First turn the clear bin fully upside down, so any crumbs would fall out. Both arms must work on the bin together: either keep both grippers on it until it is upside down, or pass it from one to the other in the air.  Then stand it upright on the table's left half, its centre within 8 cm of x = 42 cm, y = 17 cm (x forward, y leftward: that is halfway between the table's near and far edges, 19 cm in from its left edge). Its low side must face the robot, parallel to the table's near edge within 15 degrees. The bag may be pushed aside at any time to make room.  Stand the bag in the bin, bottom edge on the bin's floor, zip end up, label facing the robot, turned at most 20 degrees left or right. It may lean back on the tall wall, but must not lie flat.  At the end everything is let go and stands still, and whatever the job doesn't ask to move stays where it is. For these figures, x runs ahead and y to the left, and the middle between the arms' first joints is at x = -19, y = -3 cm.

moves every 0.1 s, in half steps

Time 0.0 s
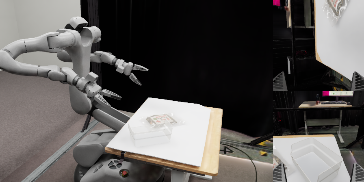C520 R472637566586540467463503407119e315582585 L515637692586541471463591518119e358596732

R511502494500498502500
R522502487500496502500
R544504476501492504490
R559506469504488507490e545566464
R577506459502484510485e568570438
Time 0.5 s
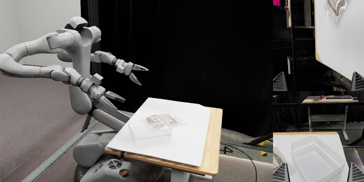C520 R481640561585546474469504405106e322589578 L515637692586541471463591518119e358596732

R589504446502482510491
R594504441502478510486
R594506441503476512491
R587510438501472516485
R584508435500470518491
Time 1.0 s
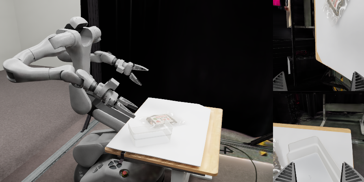C520 R501645548582557494489506401081e345593555 L515637692586541471463591518119e358596732

R567508439498470519486
R553508443498470519491
R528512451498472521485
R513516456496472521491
R495516466494474520500e556464476
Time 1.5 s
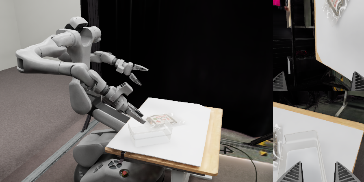C520 R508650537569571515514507401059e366580540 L515637692586541471463591518119e358596732

R484512473493478516500e542490485
R493492477495486507491
R502484481497490503491
R500494490498494502495
R506486490
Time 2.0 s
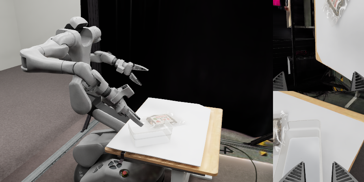C520 R506651535563575520524506403049e372579538 L515637692586541471463591518119e358596732

R505492493
R499502496
R499502496
R499502496
hold
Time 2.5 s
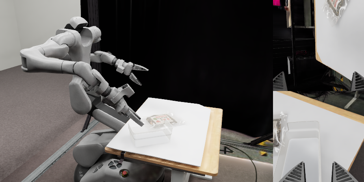C520 R506651534563575520524506403049e372579538 L515637692586541471463591518119e358596732

hold
hold
hold
R504510501
R511522504
R529526504 Le507492543
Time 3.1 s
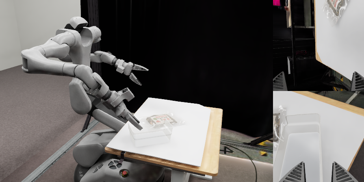C520 R504658535560577520524507403049e373581538 L515637692586541471463591518119e358595733

R549526508499500494500 Le513488559
R565518508498500490500e541568508
R582506509497500488500e549596520
R560530522503500493500 Le511490541
R552528522 Le515490550
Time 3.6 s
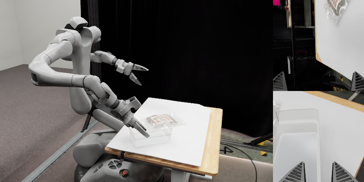C520 R515670537561577519524505403049e381595540 L515637692586541471463591518119e360594740

R537514512
R524504509e521532514
R511500504502500500460e512522510
R505500505502500500460
R502500502500500500469
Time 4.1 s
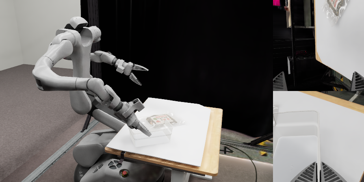C520 R518671538562576520524505403004e385600542 L515637692586541471463591518119e361593744

R504498501500500498495
R503498503
R503498503
R503498503
R502486502 L513484503505506497496
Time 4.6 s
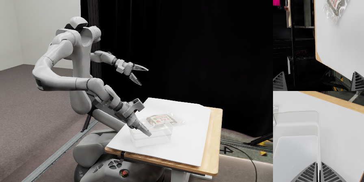C520 R519671538562576519524505403004e385600542 L515637692586541471463591519118e361593745

R502474502 L526468507509514496500
R502470508 L524466499509514494500e537514549
R501470514 L516474490505510495500
R502454528 L518476496505510495495
R504440538e513504501 L523470501509512494495
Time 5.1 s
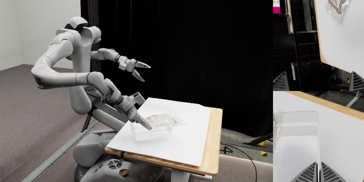C520 R520662542563575519524505403004e385599542 L520630694585540465468591527111e369595755

R509426551499496494497e505510505 L525466493511516494494
R514422563499492488497 L527462490511518494500
R515422570498488480497 L528458486512518491494
R517420570495488475497 L527460482512518491500
R518422574494486471497 L526460478512518491493
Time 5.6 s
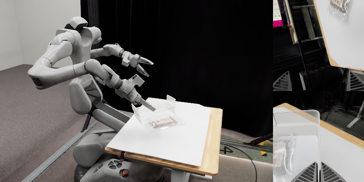C520 R525640555573564521531496405004e383600543 L526621692582539457478589539101e381597765

R516424574493486469497 L526458476512520489500
R517422568491486467497e470526521 L523458473512520489494
R515422568491486467497 L521460473512518491500
R515418568491488467497 L520458467512518489494
R516416564490490465497 L521456463512518489500
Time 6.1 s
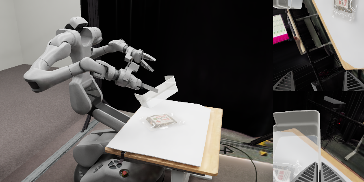C520 R530618571587543525538477410004e376605547 L531611685577537448491586549090e396597774

R515416560490492465497 L518458459512518489494
R512418557490492463497 L517456457512518489500e574502521
R509420553488492464497 L515458456512518489494
R507424554488494464497 L517454453512516487500
R505430552488496466497 L514456452512516487493
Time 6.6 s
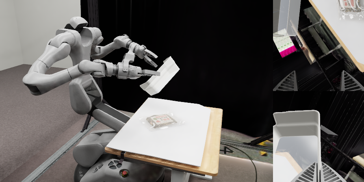C520 R534597584595517527532456416004e371610552 L535601674572536441506582557079e414596779

R505430550488496466497 L512458450510516488495
R501434545488496464497 L512462450508514488494
R499434543488498464497 L509462449508514490500
R496440538488500464497 L509462449508512490494
R495440536488502464497 L509462449508512490500
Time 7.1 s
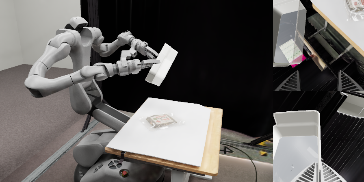C520 R534583593596493528518440422004e370614556 L536594663567535435519577561070e429591782

R494442530490502463497 L507462447508512488493
R493444524490504463497 L507462447508512488500
R490450521490506463497 L507462447508512488494
R488454519490506461497 L507462445506510490500
R486462513490506463497e518522519 L505464446506510490494
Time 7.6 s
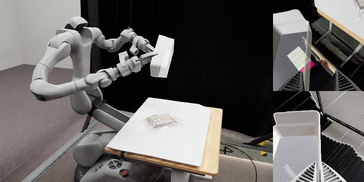C520 R532571600590464525492430429004e372621562 L536586648562534429532571562058e446579781

R486466509490508463497e521522520 L505462446506510489500
R485476505491508467497 L504466452504510489500
R484482501494508473497 L503470458504508491500e544464484
R490488500496506480497 L504478471503504493500e534482487
R492492502497504486497 L508470482500502492500
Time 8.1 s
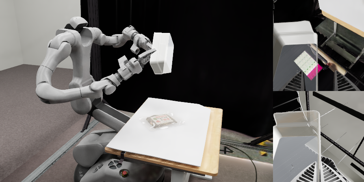C520 R528566601581446523471430435004e375625567 L536582637559533426540568562054e457570779

R496494501498502492497 L507480492
R498496500 L504490499
R498496502 L504494501
R498496502 L504496501
R498496502 L502496502
R498496502 L502496502
L502496502
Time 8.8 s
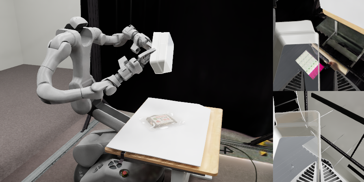C520 R528566600580444522469430436004e376625568 L537580636559532426541567562054e458568778

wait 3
L507502492
L513506485500498498500
L522508471499496496500
L530510459499494494500e557438469
L537504453500496492500e577508461
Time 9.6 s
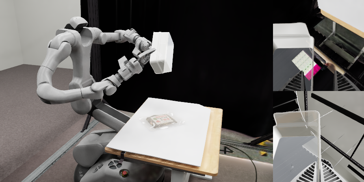C520 R528566601580444522469430436004e376625568 L541588631561534428537568563054e465562774

L545476445497498488500e586580453
L544460439496500489500e579596448
L533458444494502491500
L516480472497502497460
L504492491498502498460
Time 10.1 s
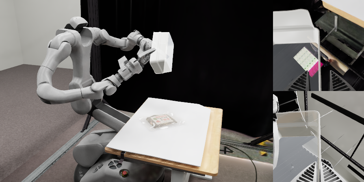C520 R528566600580444522469430436004e376625568 L549585622563530428540567563023e478575766

L500498498500500498465
L498504498500500500490
L495502497
L496500499
L496500499
R500502500500498500540 L496502499
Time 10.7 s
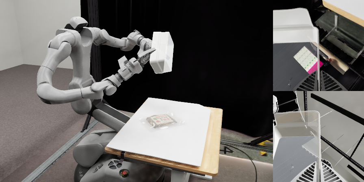C520 R528565601579443523469430435009e376625568 L549585622563529428540567563004e478575766

R500502500500498500540 L496500499
R502502498500500500535
R502500498500500502512
R502500498500500502505
R501500496
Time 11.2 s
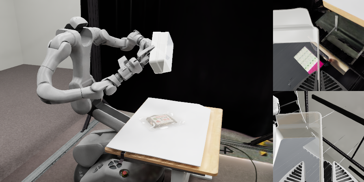C520 R528565601579444524470430435049e376625567 L549585622563529428540567562004e478575766

R501500494
R501500496
R492508493
R482514492
R463526492
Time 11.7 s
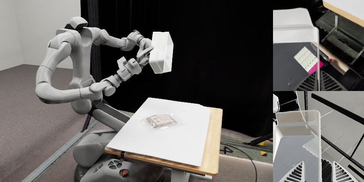C520 R526567599580444523469430435049e374624567 L549585622563529428540567562004e478575766

R451536490 Le501516496
R438550489 Le501518496
R430560487 L502506498
R456552497501496506500 L511500502501500494497
R487540507502494510500 L513494503498502490497
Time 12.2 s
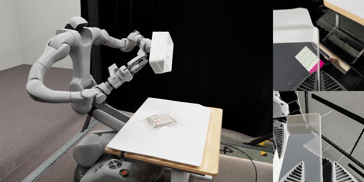C520 R514577596580445523471430435049e362619565 L549585621563527427542567562004e477577766

R504538507505492515500 L518498506496504482497
R510548508507490521500 L526500509495506477497
R513562512508486527509 L534506513494506473497e470530513
R513568514509484531509 L539502518491504467497e469542509
R516574515510486535514 L532516516491504469497
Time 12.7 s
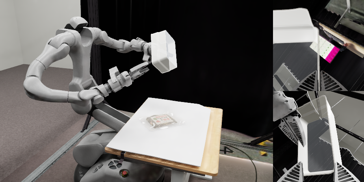C520 R518591597588462528493431427059e360615562 L556582623563506422562556554004e472581768

R516576515510486535510 L535510519489504468497
R517576513510488535513 L538502523488502466497
R517576511510490535509 L538500525488500466497
R517578513512490536514 L536496527488498466497
R517580515512490536510 L537494529488496466497e492570471
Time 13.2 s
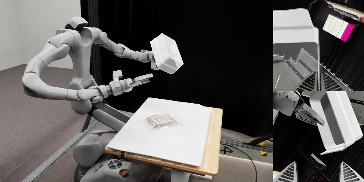C520 R523611600593487534520442421079e360610556 L563581627558479421579537548004e470591766

R517578515510492537514 L535494529487494466497e494576462
R519574512510494537510 L535498531485494466497
R519574514510496537514 L534496534484492465497
R519574512510496535509 L536488535484490465497
R519572512510498535505 L534488536485490466497
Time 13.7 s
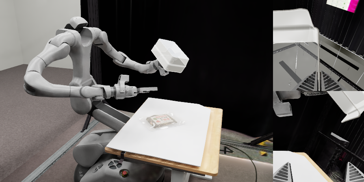C520 R527632602592515537540460417098e364608553 L570580634550453427586515549004e471607754

R521570510510500537500 L533490538485488466497
R523568511510500537500 L531492538482486465497
R523568511508502535500 L529494539481486467497
R523556509506504529500 L526494535482486473497
R521546510505504525500 L525494531483488477497
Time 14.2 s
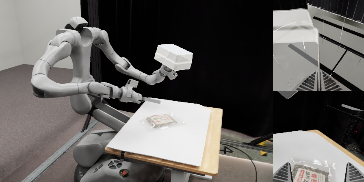C520 R531651604584539537547480414099e374612553 L575580642538432438583497555004e478615734

R516530509504502518500 L522494526486490485497
R513520505503500512500 L518496519490492490497
R514532507505504522500 L513498512493494497497
R518548508507508533500 L510498506
R522548508506506527500 L505500503
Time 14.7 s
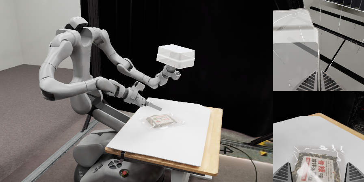C520 R533662606575555536547494412099e386617555 L577579645536426443580494559004e482614724

R524546507502506520500 L502504502
R516538507503504516500 L502506502
R512524508502502510500 L502506502
R507510505 L502504502e505496497
R501504506 Le506494499
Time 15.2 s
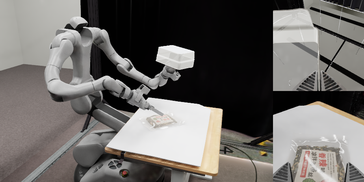C520 R536669606571562535545500410099e394620558 L577580644537426443580495559004e482614724

L505496505
L505496505
L502500500
hold
hold
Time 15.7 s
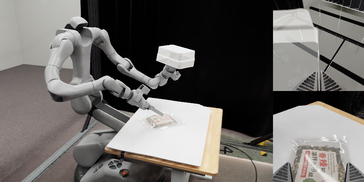C520 R536670607570562535545500411099e394620558 L577579645537426444580495559004e482614724

hold
hold
hold
R511522506
R519542510500502500500
R521540510
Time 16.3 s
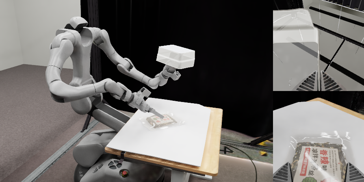C520 R537676608570562535544500410099e395622560 L577579645537426444580495560004e482614724

R518528508
R515524505
R511518506
R509516504
R507512503
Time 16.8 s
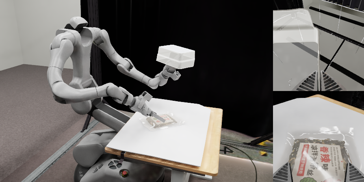C520 R539682609570562534544500410099e397624563 L577579645537426444580495560004e482614724

R507510503
R507506503500502500500
R504506501
R500510500
R500512498
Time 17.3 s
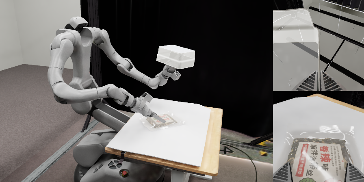C520 R541684610571562534543501410099e397624564 L577579645537426444580495560004e482614724

R500512498
R498510498
R498506498
R498506498
R498506498
R498506498
R498504498
R498504498
R498504498
R498504498
R498504498
R498504498
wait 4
R492504493500496500500 L500500498500504502497
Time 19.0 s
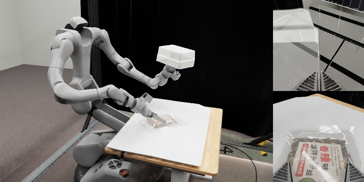C520 R541684610571562534543500410099e397624564 L577579645537426444580495559004e482614725

R487502486 L502500498501508506497
R475502471500490500500 L500502492501516512497
R469502460500486500500 L502504491501520516497
R463502441498484500500 L503506487503526522497
R457502434498482500500 L503508487502528526497
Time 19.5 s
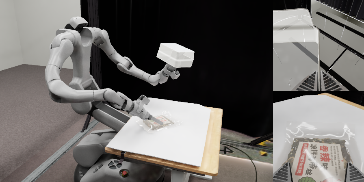C520 R534684604566561544554501416099e393619558 L578579644537431438588506546004e481612732

R454502430498482500500 L501512485502530528497
R456502428498482500500 L499514486502530530497
R456502430498480500500 L497512486504528530497
R456502428496480501500 L497512486504528530497
R458500427496482499500 L496514489504528530497
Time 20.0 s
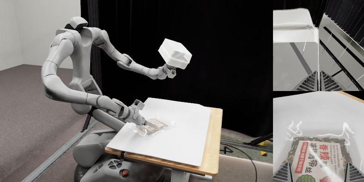C520 R522684590557561555569501427099e390612551 L579581641537442428593529524004e480607743

R456500430498480498500 L494516489502526530497
R457502432498480500500 L494518489502526530497
R459502433498480500500 L493520487504526530497
R476488456498488498500 L491516488504524530497
R496476480 L492512490505524532497
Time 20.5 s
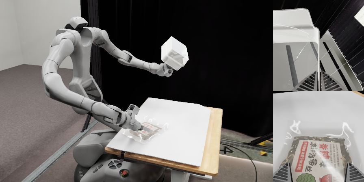C520 R512684577548562562579501438099e391609548 L578586638536454419584553506004e480601750

R498468492 L492510491503518524497
R497462488 L493504495503510514497
R490444484 L493506495503510514497
R485430479 L490510494502514520497
R471414471507506494500 L490514492504518528497
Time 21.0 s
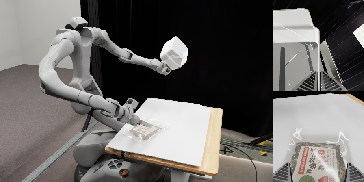C520 R510672573550561562578500438099e386603544 L577589637534462414574568499004e480597753

R460406468512510489500 L488518492505520532497
R444414467515514484500 L486522493505520534497
R436420469519516482500e402424491 L487526495507520533497
R428430470521518483500e408426501 L487526495508520535497
R419436477525518484500 L487524497508518535497
